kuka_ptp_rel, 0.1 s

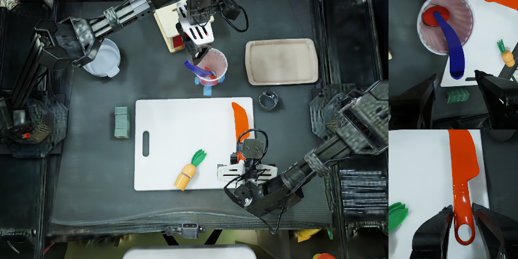R joints 37 19 15 -31 83 142, -112 -148 65, 65 1 -76, -2 -100 -3, 23. L joints 24 41 -53 -19 107 -1, 142 -15 182, -33 -1 -94, -89 -32 32, 50. Camera -223 -18 982, 20 0 -98, -2 -100 0

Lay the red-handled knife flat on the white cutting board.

R: PTP_REL {A1 0.39, A2 1.01, A3 0.16, A4 -0.24, A5 -0.61, A6 0.86}
R: GRIP(0.0)
L: GRIP(48.8)
